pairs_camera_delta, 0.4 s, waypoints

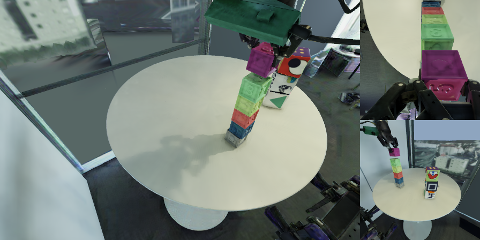R 200 -147 406, 33 43 84, -66 -54 53, 50. Camera 518, -2 -69 -72

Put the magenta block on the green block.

position x=-2 y=+8 z=+6 rotation rx=-0.1 ry=+0.1 rz=+0.1 grip=-39
